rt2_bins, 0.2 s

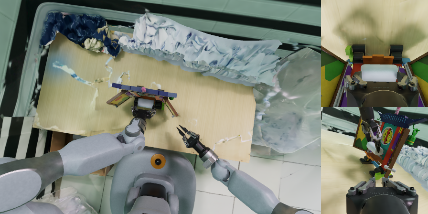R 433 -84 92, 57 77 -28, 81 -49 33, 16. L 530 113 111, 55 0 -84, 2 100 1, 81. Camera 473 15 987, 6 2 -100, 15 -99 -1

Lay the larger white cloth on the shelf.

0 128 128 128 128 128 128 215 131 128 124 128 128 128 155
